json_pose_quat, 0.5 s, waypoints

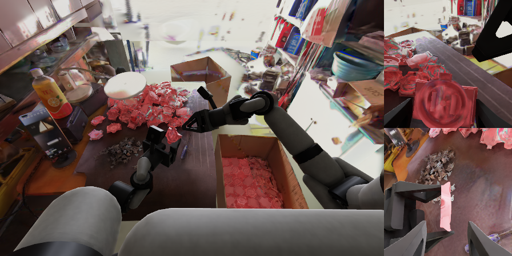R 471 71 509, 10 87 -49, 67 -42 -62, 37. L 457 128 467, 87 -47 -11, -48 -87 -7, 59. Base. Camera 62 57 928, 69 0 -72, 1 -100 1
{"right": {"position": [0.471, 0.071, 0.509], "rotation": [0.457, -0.813, -0.285, -0.220], "gripper": 0.037}, "left": {"position": [0.457, 0.128, 0.467], "rotation": [0.141, 0.717, -0.207, 0.650], "gripper": 0.059}, "base": [0.000, 0.000, 0.000]}

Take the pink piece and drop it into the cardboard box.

{"right": {"position": [0.474, 0.109, 0.489], "rotation": [0.468, -0.809, -0.283, -0.213], "gripper": 0.038}, "left": {"position": [0.457, 0.127, 0.466], "rotation": [0.141, 0.718, -0.207, 0.649], "gripper": 0.030}}
